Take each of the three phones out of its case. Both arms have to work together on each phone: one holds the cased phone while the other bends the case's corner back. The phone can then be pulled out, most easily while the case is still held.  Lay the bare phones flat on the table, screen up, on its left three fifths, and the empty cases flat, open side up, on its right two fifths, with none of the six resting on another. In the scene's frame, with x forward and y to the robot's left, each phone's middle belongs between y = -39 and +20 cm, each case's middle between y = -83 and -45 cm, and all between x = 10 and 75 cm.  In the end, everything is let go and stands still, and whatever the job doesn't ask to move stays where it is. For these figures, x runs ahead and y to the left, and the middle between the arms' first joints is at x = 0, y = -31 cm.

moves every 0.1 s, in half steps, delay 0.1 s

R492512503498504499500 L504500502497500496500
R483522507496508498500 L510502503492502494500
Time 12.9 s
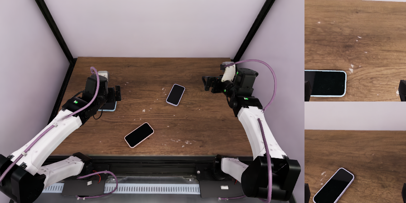C557 R574650377473542587596514523088 L455659364507559581600493497088

R468544513496518495500 L519504508485504485492
R456558520494526494500 L526500511480504478492
R463554523497528494500 L527488514484504475495
R469552529498536495500 L532480512483504473491
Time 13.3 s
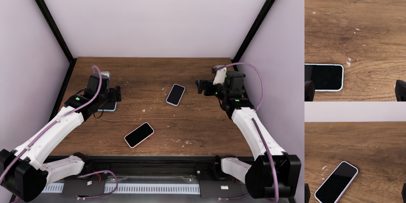C557 R565660377477549584597513519088 L456663365511566574599488497081

R476546533501540494500 L533482511482504470492
R469550533501542494500 L536484512478504468495
R481534528505536496500 L529486509484504475500
R483534527505538496500 L530486507484504475491
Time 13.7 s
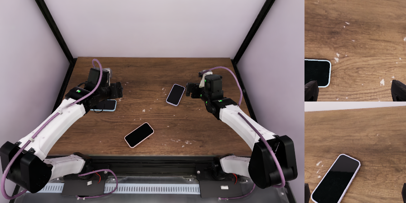C557 R557671380490555583599509506088 L460663366519572567597477497073

R482534526505540496500 L532486508483504473492
R466544530503540495500 L534484513479504471495
R474528527506534497500 L527484512484504474500
R475514534510536498500 L529484509482504475491
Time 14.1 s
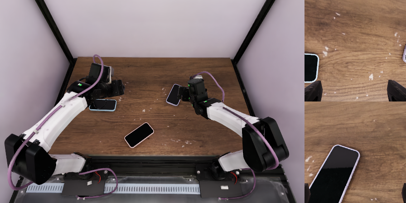C557 R552684380504561579600502493088 L464663368527576559594467499065

R469500542514538499500 L533484506481506472491
R452508547514540499500 L537482511479506471495
R461506536512532499500 L531482510484504474500
R468516531508534497500 L533486506481506472492
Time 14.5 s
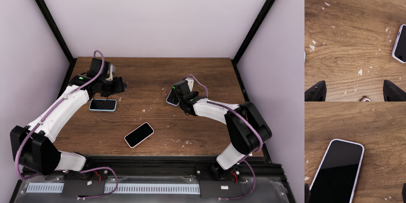C557 R545691384516561577598499481088 L467664369536578551591458501057

R474514527508536497500 L535484507479506471492
R466518530506536497500 L536482512477506470494
R475514516505528496500 L529482509484504475500
R486512509503524495500 L535484507479506471491
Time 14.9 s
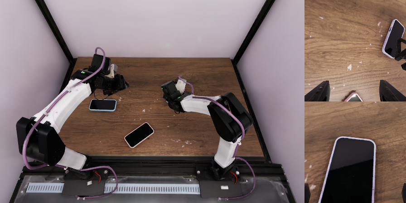C557 R539697388525562574595499469088 L471665370544579542586449505049

R493504510503524495500 L539482507475506466492
R491496513505518496500 L536480510478506468495
R494492508506514494500 L537482508477506470491
R501486503506510494500 L533482502479506471492
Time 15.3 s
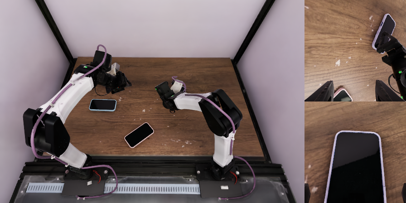C557 R537700388531563572593498462088 L475665372554578533580441510038

R503482504506508494500 L534476504481506472495
R499480506507506495500 L530478507483506473500
R498480508507506495500 L528480503482506475493
R496482507506504497500 L527480505482504475493
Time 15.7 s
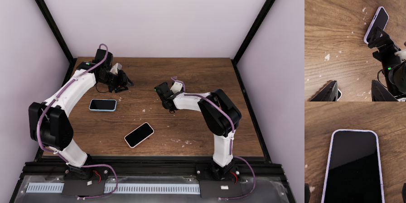C557 R538699388533561572592497460088 L478665373561575525574434514031

R498490504 L525480504484504475500
L521478502488504480500
R504502497 L517478502491504482500
L513476500496502486500
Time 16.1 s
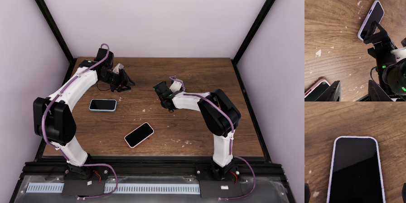C557 R538698389535559573591497459088 L481666373566572519570431519027

L511476501497502489500
L508476502498502490500
L507478504500502491500
L507478504500502491500
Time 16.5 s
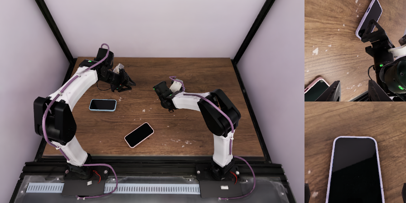C557 R538698389535559573591497459088 L481665373568571519568430519027

L505482503499502493500
L504488502
L501496498
hold
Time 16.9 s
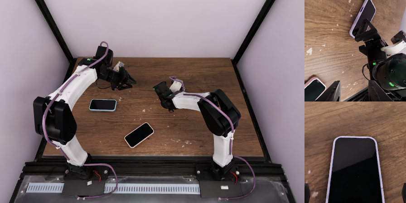C557 R538698389535559573591497459088 L482662374570569518566427519027

hold
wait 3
R499518502
R501534503
R501546503
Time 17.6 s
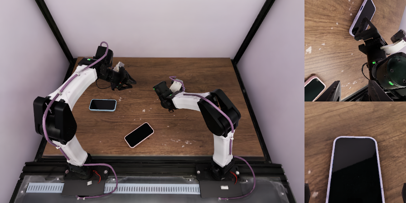C557 R538698389535559573591497459088 L482662373570569518566427519027

R502552501
R503548499
R502536501
R502530501
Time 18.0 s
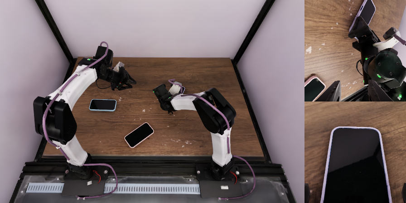C557 R537705389535560572591496459088 L482662373570569518566427519027

R502528501
R503528499
R504530497
R505526496
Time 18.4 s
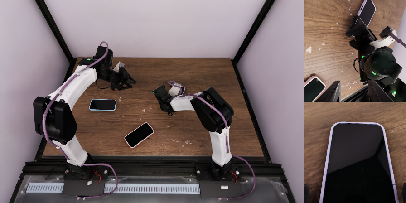C557 R537708390535559573591497459088 L482662373570569518566427519027

R504522497
R504518497
R504514497
R504512497
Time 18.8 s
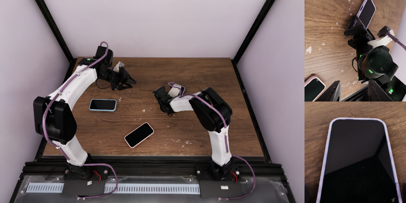C557 R537709390535559573591497459088 L482662373570569518566427519027

R505512496
R505512496
R505512496
R504510497
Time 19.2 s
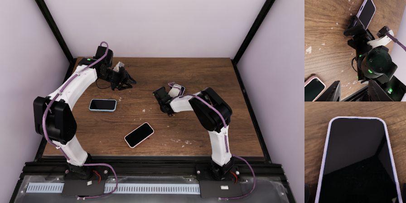C557 R537709389535559573591497459088 L482662373570569518566427519027

R503504499
R503504499
R503504499
R503504499
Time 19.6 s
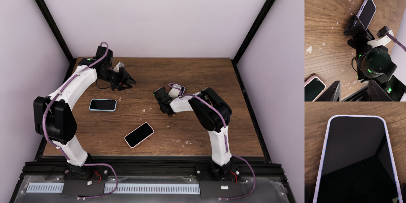C557 R537710389534559573591498459088 L482663373570569518566428519027

R501504498
R501504498
R499504497
R501504498
R499504497
R501504498
R499504497498500499469
R501504498498500499469
R499504497498500499481
R501504498498500499483
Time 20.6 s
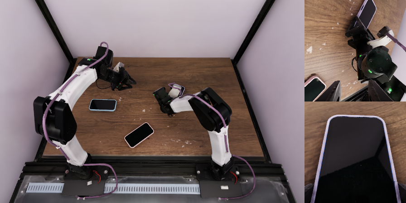C557 R537710389534559573591498459075 L482663373570569518566428519027

R501502498498500499483
R501502498498500499483
R501492498
R501480498
R499456497497498501490
R497432496497494501490
R489418492500484504490
R480406491503474506490
R470406493512462511490
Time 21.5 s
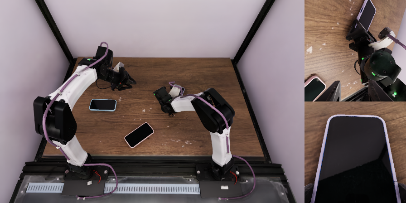C557 R537708387531564571593494464075 L482663373570569518566428519027

R464408495518454514490
R456412502522448518490
R445410510526446523490
R441402517530446525490
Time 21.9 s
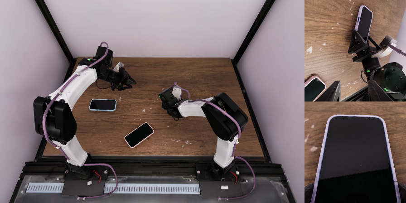C557 R535706379511569571599496489075 L482663373570569518566428519027

R438398519532444528490
R436394518532444528490
R434392517534442529490
R433390515534442529490
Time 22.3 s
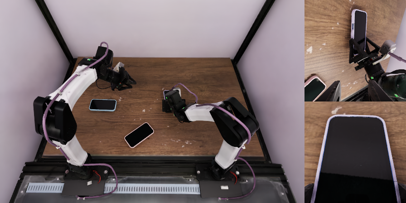C557 R531704376487570570599504514075 L482663373570569518566428519027

R433390512533440531490
R434388510533440531490
R434386510535440532490
R434386506535440532490 L505502503
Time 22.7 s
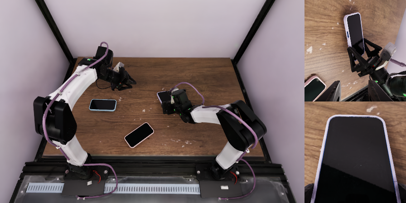C557 R527702373466568564592512536075 L482663373570569518566428519027

R433386503535438532490 L513506505
R436388502536440530490 L525514509
R441390505536446530490 L534520509
R446390508537452529490 L537524511
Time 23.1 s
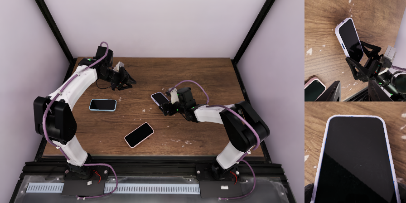C557 R521699369443564551577521560075 L483663374570569519566427518027

R452392513536462526490 L537526511
R457394518537470524490 L532526512
R461398522536476521490 L527526512
R465398527536478521490 L527522510
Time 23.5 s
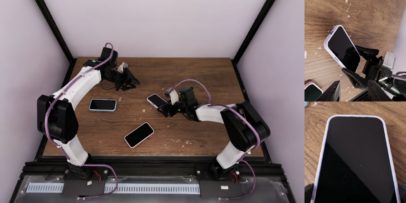C557 R518698366433561543567524570075 L487665375570569519566427517027

R468400531534482520490 L525522509
R471400534534484520490 L523522508
R470402536534486520490 L523522508
R471404537534490518490 L520520506
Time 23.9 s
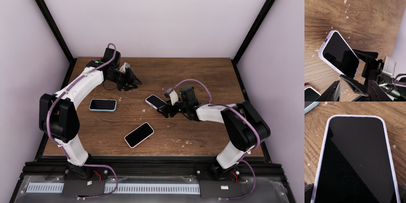C557 R518697365429559539562525574075 L489666376570568519566427517027

R472404540534492518490 L516518504
R474406541534494518490 L512514502
R474406541534494518490 L510514503
R477412540532494517490 L511514501
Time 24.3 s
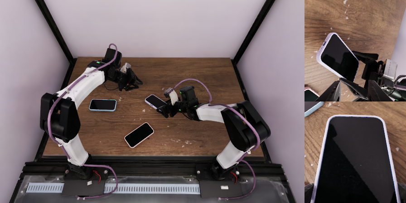C557 R516695366427557539560525576075 L490667376570569519566427518027

R481424531527496514490 L509512500
R490446519519498510490 L506508501
R495472509511500506490
R498494504
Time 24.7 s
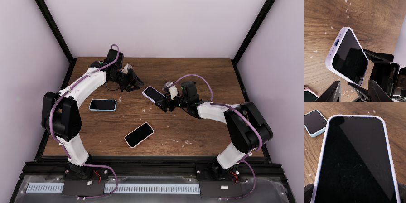C557 R514684370423547544557519580075 L491668376570569518566428519027

R502508501
R503510499
R503512499
R503512499
R503512499
R503510499
R503510499
R503510499
R503510499
R503510499 L510508503499502497500
R501510498 L517516507498504495500
R501508498 L521520507499504493500
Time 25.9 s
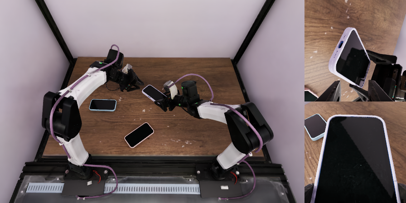C557 R514684370423546544557519580075 L491669377570569518566428519027

R501508498 L520520504499504493500
R501506498 L517516498499504493500
R501504498 L515510497499502493500
R501504498 L514510496499502493500
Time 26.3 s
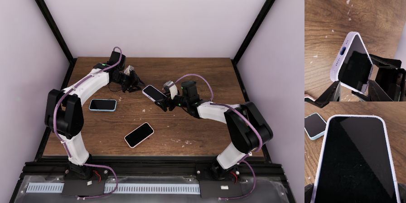C557 R514685370423547544558519580075 L493673378570569518566427519027

L514512496498502495500
L514514496498502495500
L512512495498504495500
L509508496498502495500
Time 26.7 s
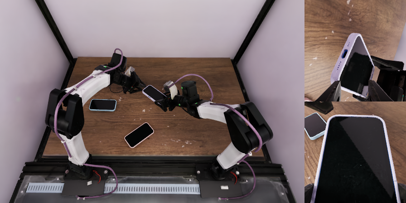C557 R514685370423547544558519580075 L494675378571568518566427519027

L507502495
L507498495
L507498495
L506498494
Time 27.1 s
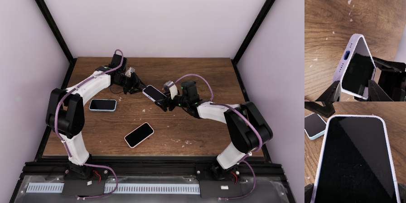C557 R514685371424547545558519579075 L494676378571568518565427519027

L506496494
L506496494
L506494494
L506496494
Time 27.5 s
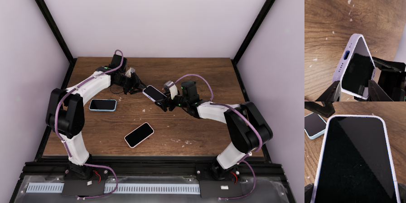C557 R514685370424547544558519579075 L494676378571568518565426519027

L505496496
L505496496
hold
L496500503
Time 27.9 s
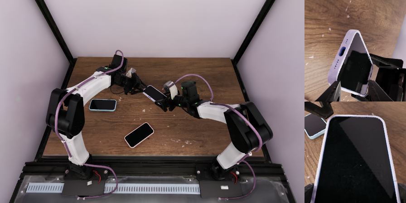C557 R514685370424547544558519579075 L495676377573566516564425519027

L494500503
L494500503
L492490507499500502500
L489480508497502501500
L486466506
L486456506
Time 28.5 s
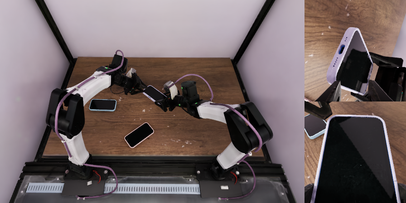C557 R514685370424547544558519579075 L495674377573566515564425519027

L486466506
L488480501
L493488501
L495490502
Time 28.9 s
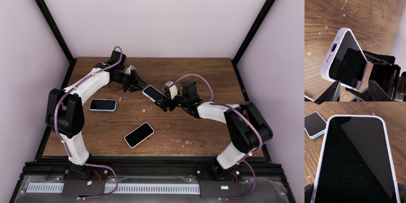C557 R514685370424547544558519579075 L494671377573567515564426520027

L494488503
L495488504
L495490504
L496496503
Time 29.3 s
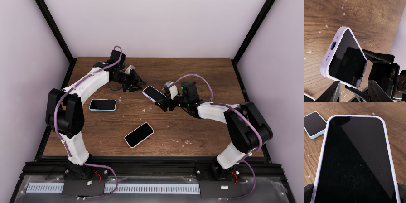C557 R514685370424547544558519579075 L494670377573566515564425519027

L497500501
hold
hold
hold
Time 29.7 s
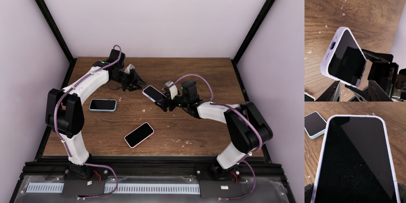C557 R514685370424547544558519579075 L493670377573567514564425519027

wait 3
L503512504
L503522504500498500500
L503522504
L505526503
L506532501
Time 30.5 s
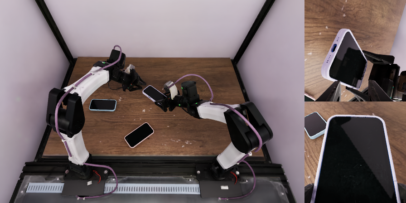C557 R514685370424547544558519579075 L494670378573566515564425518027

L505536498
L508538497
L508536497
L508534497
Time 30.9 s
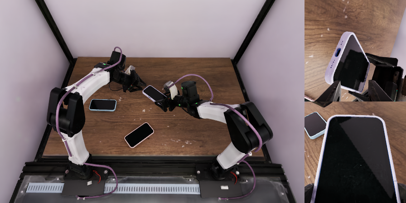C557 R514685370424547544558519579075 L494673378573566515564425518027

L506532497
L506528497
L506522497
L507520495
